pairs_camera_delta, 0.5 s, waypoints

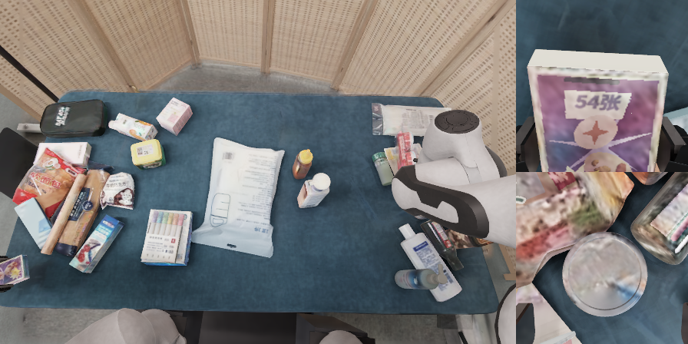R 474 67 779, 32 50 81, -45 83 -33, 78. L -639 256 696, 25 25 94, -39 -86 33, 58. Camera 843, 1 -36 -93

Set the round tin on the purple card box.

R: position x=+14 y=+18 z=+33 rotation rx=+1.8 ry=-3.6 rz=+1.4 grip=-1 | L: position x=+86 y=-32 z=+1 rotation rx=-0.4 ry=+9.9 rz=+25.9 grip=-40
